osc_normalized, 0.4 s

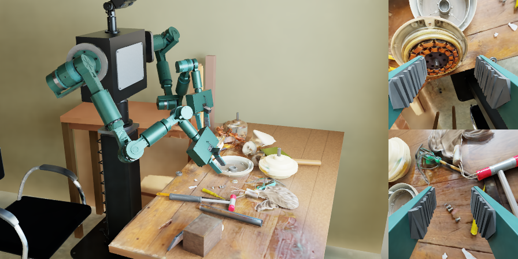R 491 -109 128, 56 25 -79, -7 -94 -34, 40. L 326 156 204, 19 -9 -98, -29 -96 3, 56. Camera 943 -1675 890, -32 88 -34, 94 34 0

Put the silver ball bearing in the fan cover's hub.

[0.049, -0.500, 0.170, 0.000, 0.000, 0.000, 0.00, -0.157, -0.511, -0.262, 0.039, -0.013, -0.366, -0.27]
